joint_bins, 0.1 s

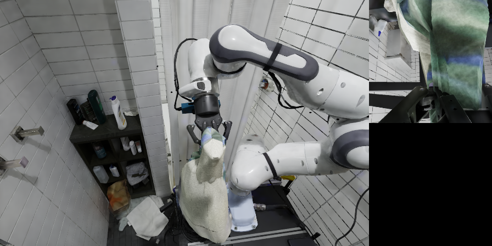R joints 58 -58 -6 -141 41 58 -105, -77 187 504, -76 0 -65, -6 -100 7, 34. Camera -394 308 906, 75 -9 -65, -12 -99 0

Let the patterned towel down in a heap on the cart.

128 127 130 122 124 132 124 0
